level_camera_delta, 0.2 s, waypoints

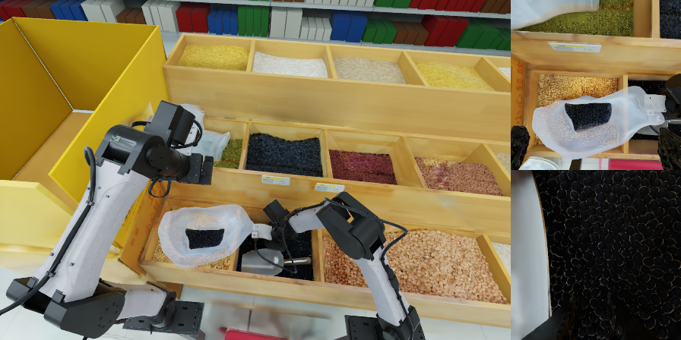R 73 925 382, -31 95 7, 7 -5 100, 22. L -154 487 384, 7 86 50, 100 -3 -9, 94. Camera 997, 2 78 63, 100 -2 0

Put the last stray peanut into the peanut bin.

R510512484495499496500 L500500500
